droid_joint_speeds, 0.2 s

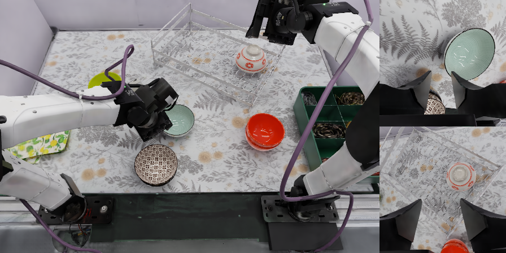R joints 7 91 80 -26 -9 16, 442 -214 233, 77 24 -59, 7 -95 -29, 73. L joints -51 85 53 -39 -21 -78, 217 84 76, 46 0 -89, 45 -86 24, 39. Camera -136 -8 706, 50 0 -87, 0 -100 0

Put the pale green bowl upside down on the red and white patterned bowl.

[0.00, 0.00, 0.00, 0.00, 0.00, 0.00, 0.14, 0.05, 0.27, 0.11, -0.03, -0.01, -0.03, 0.54]
